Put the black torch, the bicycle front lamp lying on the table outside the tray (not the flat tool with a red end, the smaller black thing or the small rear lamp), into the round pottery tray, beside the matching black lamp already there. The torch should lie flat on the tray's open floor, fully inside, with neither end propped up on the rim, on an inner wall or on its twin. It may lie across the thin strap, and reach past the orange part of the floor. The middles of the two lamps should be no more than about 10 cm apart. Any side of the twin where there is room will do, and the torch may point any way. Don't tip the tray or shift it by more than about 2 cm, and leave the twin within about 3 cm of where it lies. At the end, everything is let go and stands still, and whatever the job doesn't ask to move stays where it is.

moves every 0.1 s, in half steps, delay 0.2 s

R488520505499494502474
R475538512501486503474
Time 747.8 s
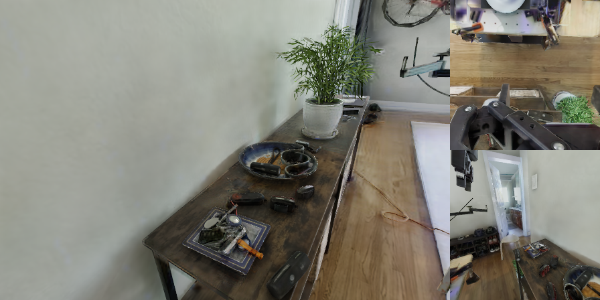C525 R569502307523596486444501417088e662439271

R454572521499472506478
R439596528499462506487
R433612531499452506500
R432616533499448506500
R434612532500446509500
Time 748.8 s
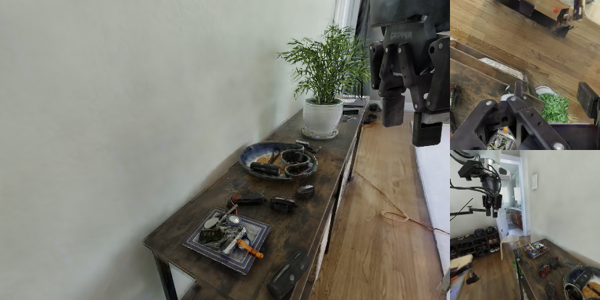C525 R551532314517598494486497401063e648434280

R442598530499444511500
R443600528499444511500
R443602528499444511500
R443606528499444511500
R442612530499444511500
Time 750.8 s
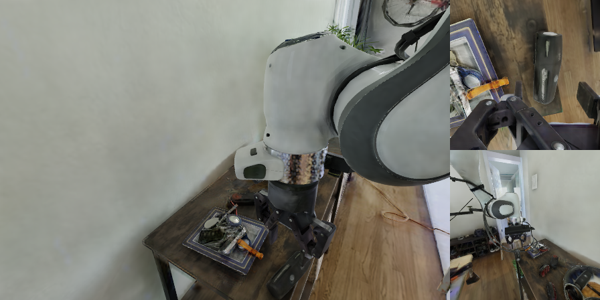C525 R523591326501600500565499424063e600443304

R496504503
R497504501
hold
hold
hold
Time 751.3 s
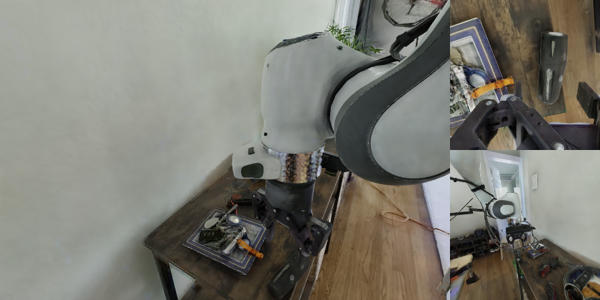C525 R522592327500600500566500424063e599443304

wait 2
R509516496500502500500
R516536491500506500500
R517556489500506500500
R517572489500508500500
R514570492500508500500
R510562494500508500500
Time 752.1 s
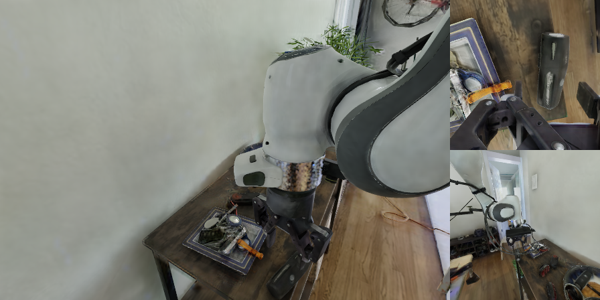C525 R523596327500600500566500424063e596445305

R507550495500508500500
R502538496500506500500
R499522497
R496510498
R496502498500506500500
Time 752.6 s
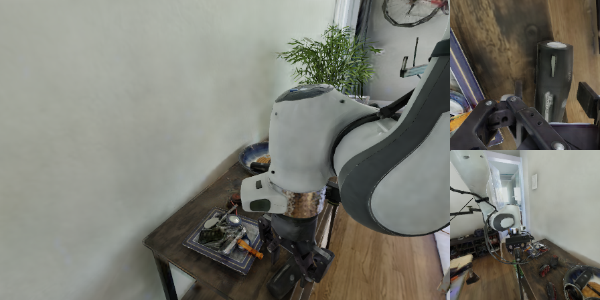C525 R525607326500600500565500424063e590450307

R496500498500506500500
R497498496500506500500
hold
hold
hold
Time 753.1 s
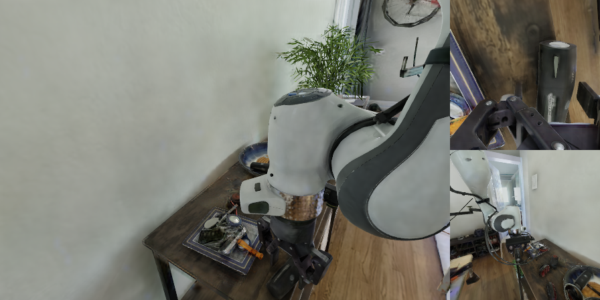C525 R524608326500600500564500423063e589451308

hold
hold
hold
R501500498500500500460
R501500498500500500460
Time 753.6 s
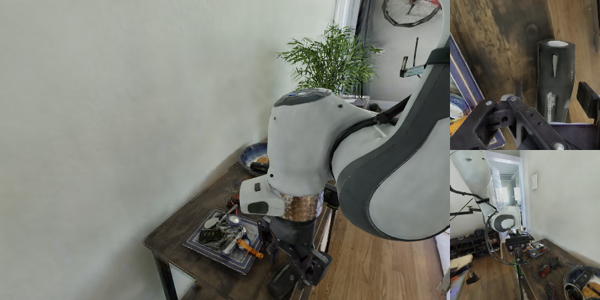C525 R524608326500600500563500422063e589451308

R501500498500500500460
R501500498500500500460
R501500498500500500460
R503500499500500500463
R503500499500500500463
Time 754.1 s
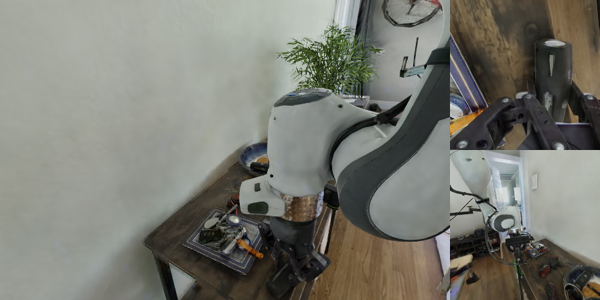C525 R524608326500600500563500422038e589450308

R503500499500500500463
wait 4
R503484499
R503466499
R502432501
R503400504
R509370530498512499490
R514352553498524499490
R521368582498536499490
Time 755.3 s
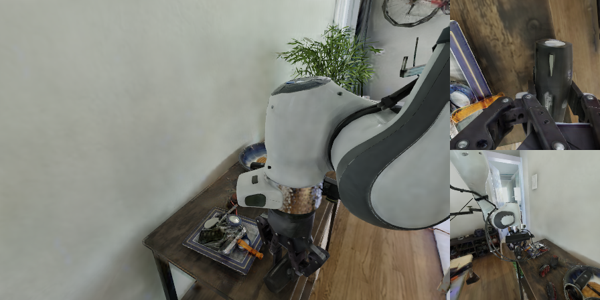C525 R523602326500600501563500422038e592448306

R523390599498546499490
R520426609497550501490
R515452611497552501490
R509472608496554500490
R507482604496554500490
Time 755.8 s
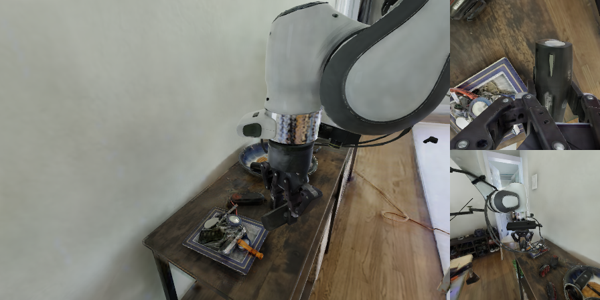C525 R526582343500600502542502409038e605440305

R501492601496554500490
R497498601496554500490
R495502600494554499490
R494504602494554499490
R494504602494554499490
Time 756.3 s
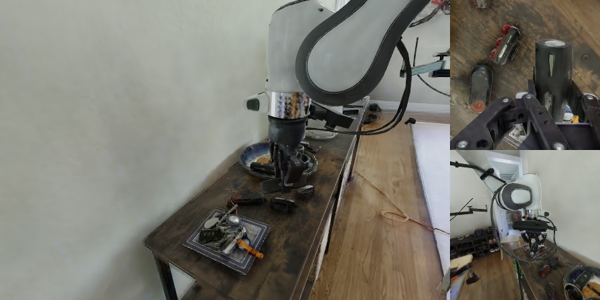C525 R529579362500600502510502400038e605441309

R494504602496554500490
R494502602496554500490
R493502601496554500490
R494502602495554502490
R493502604495554502490
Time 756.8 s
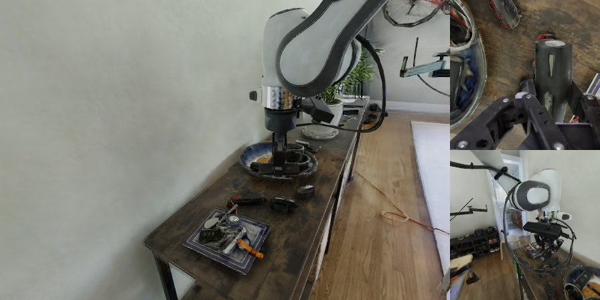C525 R530580380500600502476502403038e601445316

R494504606495554502490
R495504609496554500490
R493504613496552500490
R492504614496552500490
R492504619495554502490
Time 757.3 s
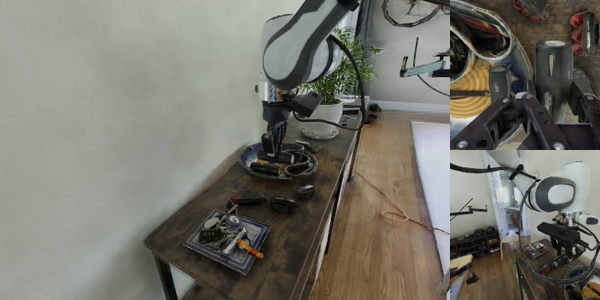C525 R532581398501600502444502417038e597451323

R492504626495554502490
R493504633496552503490
R494504640496550503490
R491506632496540503490
R490506622496532503490
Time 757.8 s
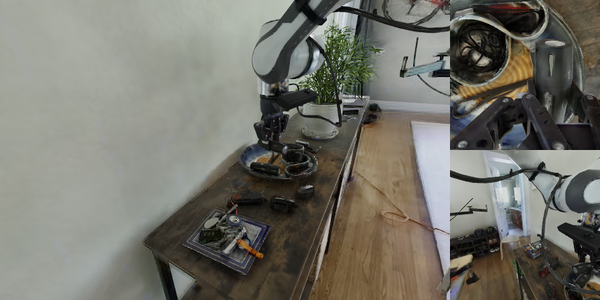C525 R534581419501600502420502441038e593460331

R486506600496520503490
R484504583496510503490
R482500554496504503490
R482498533
R483496518
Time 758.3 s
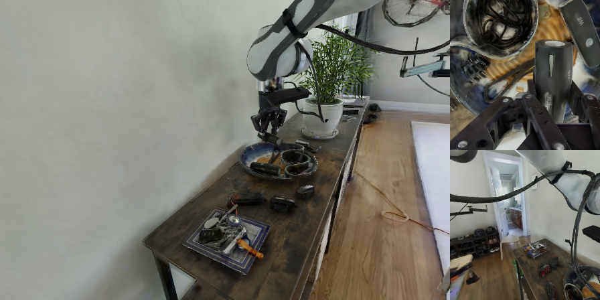C525 R535583438501600502411502455038e590471341

R485494510
R487492507
R490492506
R493492508
R498496508
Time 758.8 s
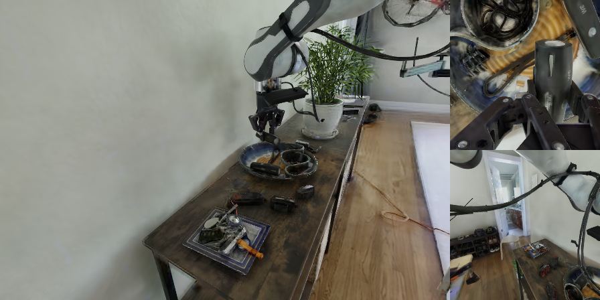C525 R534583440501600501411501455038e589474343

R500500504
hold
hold
hold
hold
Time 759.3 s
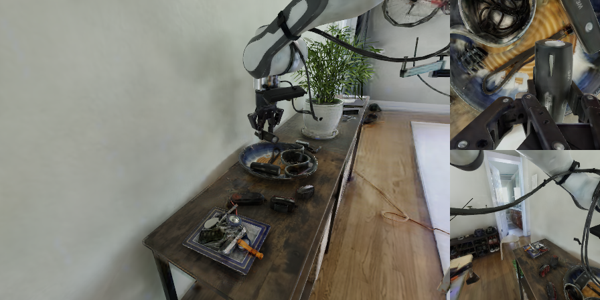C525 R533582441500600500410500456038e589475343

hold
hold
hold
R493518492
R487536486
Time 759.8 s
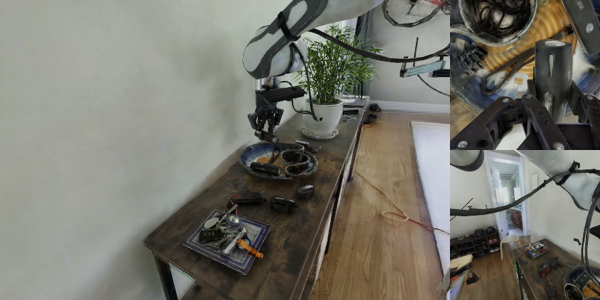C525 R533583441500600500411500455038e589476344

R485564482
R482586483
R485590490
R489588494
R491570500
R490552501
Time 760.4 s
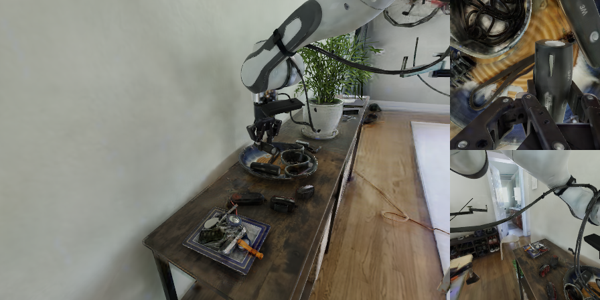C525 R532594438501600499411500454038e587480344

R489538503
R486530504
R486518504
R485512506
R487506507
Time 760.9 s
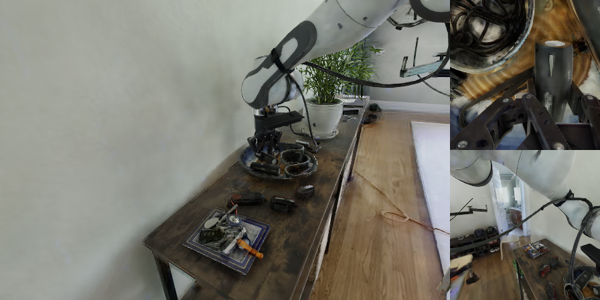C525 R532603437502600499411501454038e585485346

R488504505
R488504505
R489506503
R492506502
R496506503
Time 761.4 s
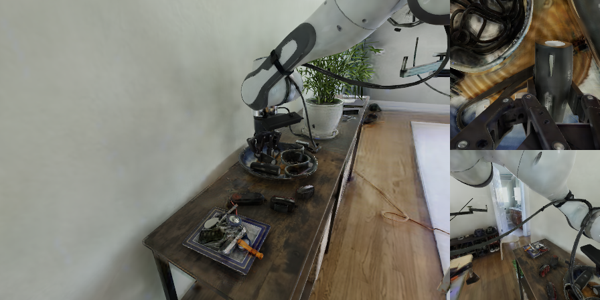C525 R531603438501600499411501454038e585485346

hold
hold
hold
hold
R500502500501502498515
